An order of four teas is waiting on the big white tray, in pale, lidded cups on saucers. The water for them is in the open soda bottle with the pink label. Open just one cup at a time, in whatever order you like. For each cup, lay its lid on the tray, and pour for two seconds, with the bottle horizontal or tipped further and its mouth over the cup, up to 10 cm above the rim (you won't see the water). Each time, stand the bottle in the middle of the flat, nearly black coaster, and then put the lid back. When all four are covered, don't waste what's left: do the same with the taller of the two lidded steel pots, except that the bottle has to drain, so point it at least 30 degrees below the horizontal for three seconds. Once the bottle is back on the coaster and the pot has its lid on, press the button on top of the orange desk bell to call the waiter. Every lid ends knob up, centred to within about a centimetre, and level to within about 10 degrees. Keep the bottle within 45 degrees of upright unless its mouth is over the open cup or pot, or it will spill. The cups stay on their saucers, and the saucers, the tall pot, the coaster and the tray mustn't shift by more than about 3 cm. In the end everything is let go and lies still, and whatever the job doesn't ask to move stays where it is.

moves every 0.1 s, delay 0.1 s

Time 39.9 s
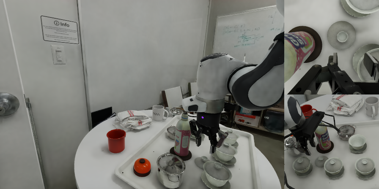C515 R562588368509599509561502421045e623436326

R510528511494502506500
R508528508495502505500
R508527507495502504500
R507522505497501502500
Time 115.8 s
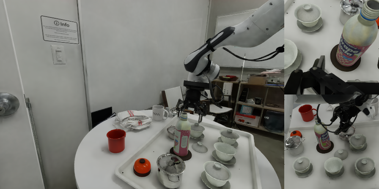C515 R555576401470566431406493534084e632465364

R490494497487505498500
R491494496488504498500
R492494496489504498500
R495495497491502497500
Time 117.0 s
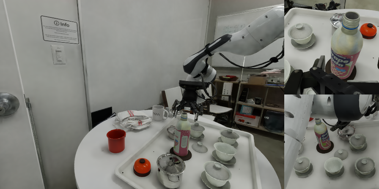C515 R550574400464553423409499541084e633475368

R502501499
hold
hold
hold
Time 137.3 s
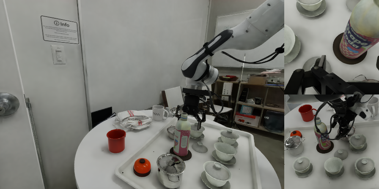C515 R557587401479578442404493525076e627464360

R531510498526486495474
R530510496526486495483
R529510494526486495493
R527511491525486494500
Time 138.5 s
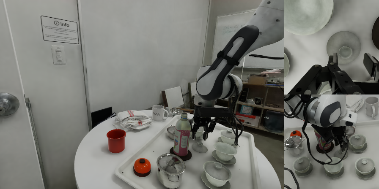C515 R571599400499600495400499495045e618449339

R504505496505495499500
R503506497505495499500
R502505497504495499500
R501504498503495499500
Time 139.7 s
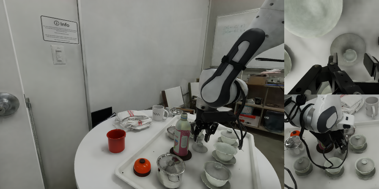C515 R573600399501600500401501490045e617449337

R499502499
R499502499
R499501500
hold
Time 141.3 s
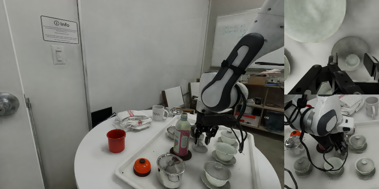C515 R573604398501600501401501489045e616451338

R497501503499501501460
R498502502499501501460
R499501500499500500460
R499501499499500500466
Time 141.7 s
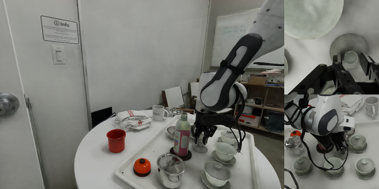C515 R572604400500600501401500490025e617452339

R500500498499500500474
R500500497499500500474
R501499497499500500474
R501497496
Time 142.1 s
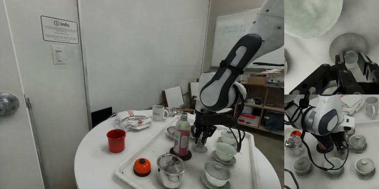C515 R572604400500600501401500490025e617452339

R501489497
R501480497
R501465497
R501451498
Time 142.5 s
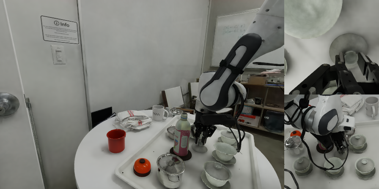C515 R572603400500600500401500490025e617451338

R503455497
R506465495
R510478492
R512488492
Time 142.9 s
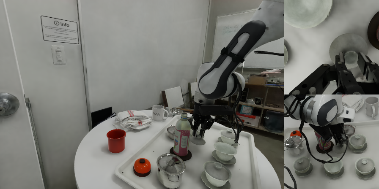C515 R569594401498600500401498490025e619446337

R513492493501500497490
R512492494501500497490
R509491495
R505491496
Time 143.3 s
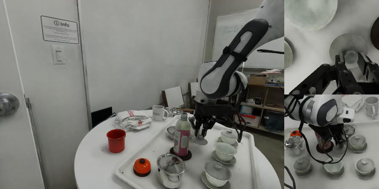C515 R572593400500600500401500489025e620445335

R502493497
R501496499
hold
R500502501
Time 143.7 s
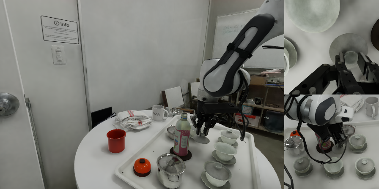C515 R572591399500600500400500490025e621443334

R499503502
R498503501
R498503502
R498503502
R498503502
R498503502
R498503502
R501493499
R503484496
R508468490
R513452484
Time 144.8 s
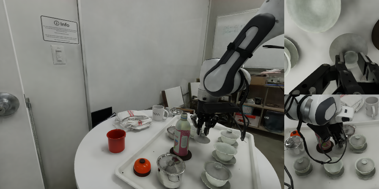C515 R573590399501600500401501490025e621441334

R521448475
R527449468
R533464462
R537479460
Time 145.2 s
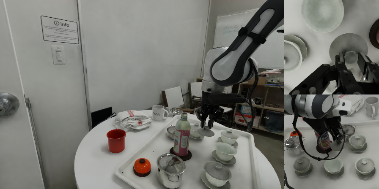C515 R577578395501600501401501490025e627433329

R536498460
R533511464
R525514472
R516517478
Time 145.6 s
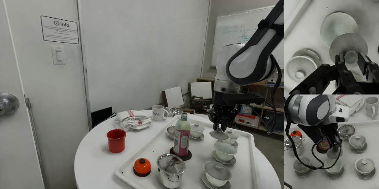C515 R587580385503600499401503490025e632428326

R509516485501500503490
R505516490501500504490
R504517495501499503490
R504516498502499503490
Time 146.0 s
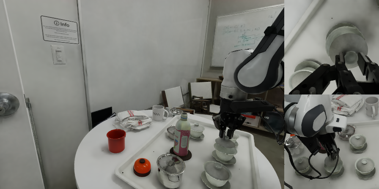C515 R589584380502600499400502491025e631429326

R503512500502499503490
R502510501502499503490
R502509501
R502509501
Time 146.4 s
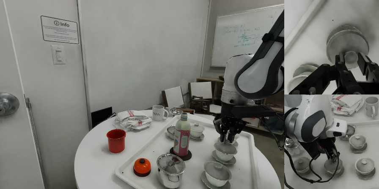C515 R590588380502600499401502490025e629430327

R501510501
R501510501
R501507502
R500504503
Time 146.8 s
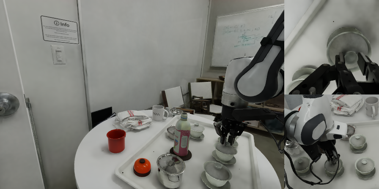C515 R590590379502600499401502490025e629431328

R500502503
R499501503
R499501503
R500501503
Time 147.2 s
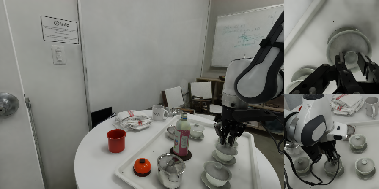C515 R590590380501600500401501490025e628432329

hold
hold
hold
hold
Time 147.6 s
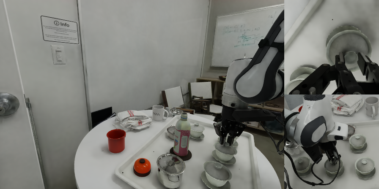C515 R590590380500600500401500490025e628432329

hold
hold
hold
R501501499499501499520
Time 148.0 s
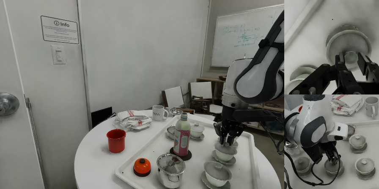C515 R590591380500600501401500490025e628432329

R501501499499501499520
R501501499499501499520
R501500500500501499513
R497489497500498500500
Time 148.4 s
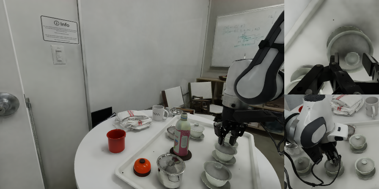C515 R591591380500600500401500490043e628432329

R493480493500496500500
R488473487500490500500
R484467479499486500500
R481466470499481500500
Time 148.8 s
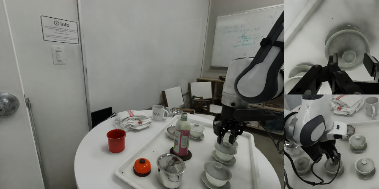C515 R589589380500600501401500485045e629431328

R480466465499477500500
R479471463499474499500
R479476462499473499500
R478483462499472499500
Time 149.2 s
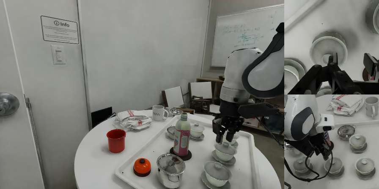C515 R581582371499600501406500465045e632427322

R477489462499472499500
R476497461499473499500
R477501464499475499500
R480502472499480499500
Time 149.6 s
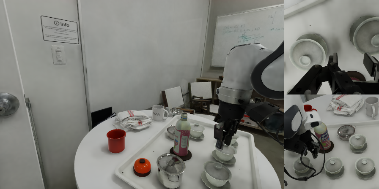C515 R573581359499600500420499440045e632426319

R482506479500483499500
R484509486500486499500
R484511490501488499500
R485511492501490499500
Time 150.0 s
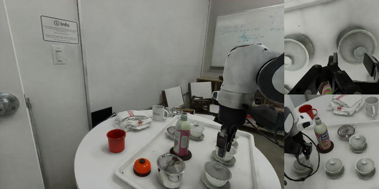C515 R570582352499600499429499430045e630426318

R486509495501492499500
R487509497502493500500
R488508498502494500500
R489509498502494500500
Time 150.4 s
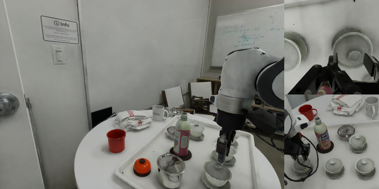C515 R569584350500600499432499426045e628428318

R489509497501494500500
R489509498501495500500
R489506499501496500500
R490504501501497501500
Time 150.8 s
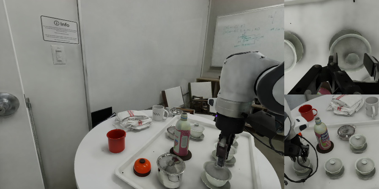C515 R568587349501600499435500424045e626430318

R491502502502497501500
R492501502501497501500
R492500502
R493500502
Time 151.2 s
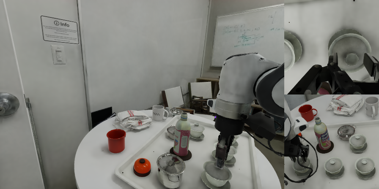C515 R567587349500600499436500423045e626430318

R494500502
R496501501
R498501501
hold
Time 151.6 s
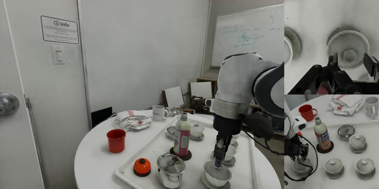C515 R566587349500600500437500422045e625431318

hold
hold
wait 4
R500503499
R500507499
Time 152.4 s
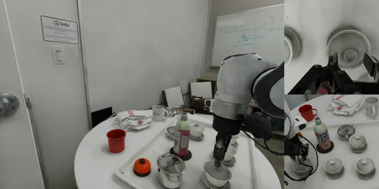C515 R566588349500600500437500422045e625431318

R500509499
R500511500
R500508501
R499506501
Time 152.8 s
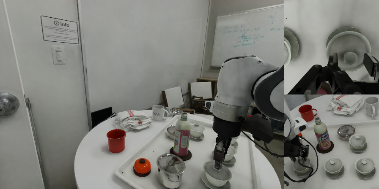C515 R566589349500600500437500422045e624432318

R499503501
hold
hold
hold
R499501500500501500460
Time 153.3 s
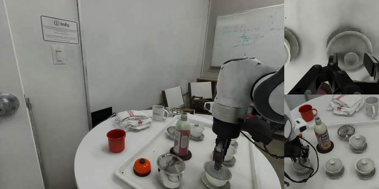C515 R566590349500600500437500422045e623433319

R500501500500501500460
R500501499500501500460
R500500499500501500467
R500500499500501500474
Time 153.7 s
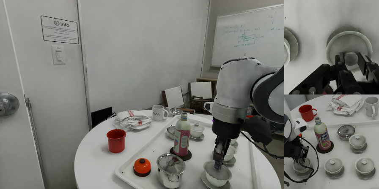C515 R566591349500600500437500422025e623433319

R500500499500501500474
R501498499500501500474
R501497499
R501491499
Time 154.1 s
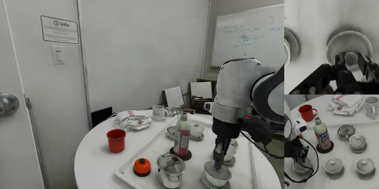C515 R566591350500600500437500423025e623433319

R500485499
R500479499
R501472499
R502475498
R505479496
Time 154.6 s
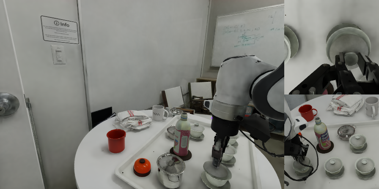C515 R564588350499600500437499423025e624432318

R507485495
R509489495
R510490495
R510491495
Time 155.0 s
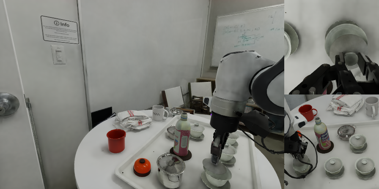C515 R563586350498600500437499423025e626430318

R509491496
R507492497
R504495499
R502498500
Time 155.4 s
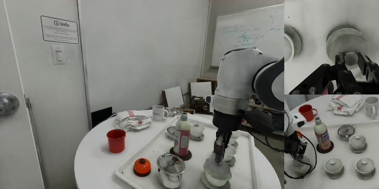C515 R565583349500600500436500423025e627429317

hold
R500502501
R499502501
R498502501
R498502501
R498502501
R498502501
R498502501
R498502501
R497501495500496500490
R495499489500491500490
